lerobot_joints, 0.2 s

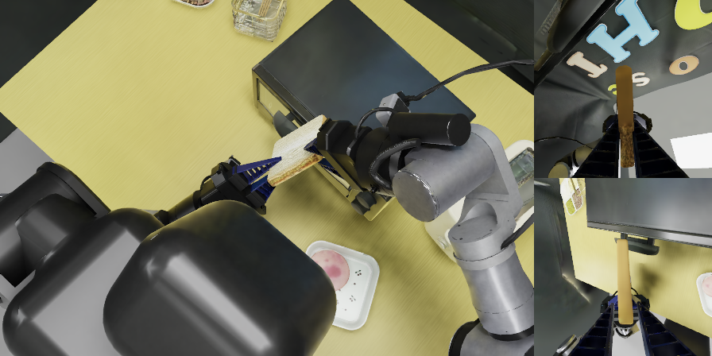R joints -70 -37 35 -105 -88 85 -20, 338 59 318, 1 59 -81, 4 -81 -59, 30. L joints 10 30 -46 -95 31 -64 -24, 304 101 258, 84 -30 46, -4 81 59, 15. Camera 75 -67 1178, 21 18 -96, 65 -76 0
{"right_j1.pos": -70.3, "right_j2.pos": -37.4, "right_j3.pos": 35.1, "right_j4.pos": -105.2, "right_j5.pos": -87.5, "right_j6.pos": 84.8, "right_j7.pos": -19.9, "right_grip.pos": 29, "left_j1.pos": 9.8, "left_j2.pos": 29.9, "left_j3.pos": -45.8, "left_j4.pos": -94.5, "left_j5.pos": 31.2, "left_j6.pos": -63.5, "left_j7.pos": -23.5, "left_grip.pos": 15}

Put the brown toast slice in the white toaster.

{"right_j1.pos": -70.1, "right_j2.pos": -37.1, "right_j3.pos": 35.4, "right_j4.pos": -105.2, "right_j5.pos": -87.1, "right_j6.pos": 84.4, "right_j7.pos": -20.1, "right_grip.pos": 29, "left_j1.pos": 9.8, "left_j2.pos": 29.9, "left_j3.pos": -45.8, "left_j4.pos": -94.5, "left_j5.pos": 31.2, "left_j6.pos": -63.5, "left_j7.pos": -23.5, "left_grip.pos": 0}
